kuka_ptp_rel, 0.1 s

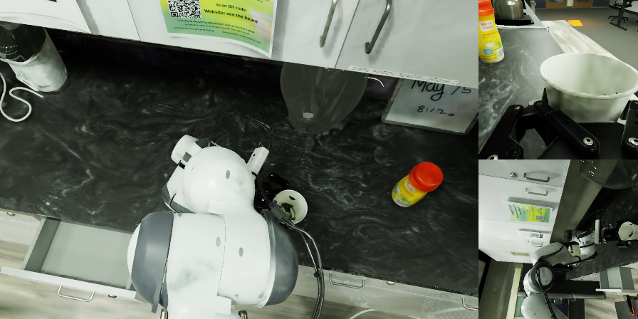R joints -21 39 22 -113 -69 84 -24, 451 -235 104, -41 -86 -31, -90 43 1, 77. Camera 160 -94 1026, 44 0 -90, 1 -100 1

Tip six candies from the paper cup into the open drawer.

PTP_REL {A1 0.11, A2 -0.07, A3 0.57, A4 0.70, A5 2.34, A6 -0.75, A7 0.69}
GRIP(76.1)
